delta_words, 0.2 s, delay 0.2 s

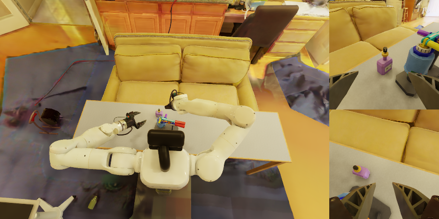R 62 1052 614, -13 87 48, 97 0 26, 26. L -170 1137 566, 71 42 57, 63 0 -78, 79. Camera 1500, 0 87 49, 100 0 0

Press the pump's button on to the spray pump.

R right 5 up 6 tipaway 0 open 1 L right 0 open 1
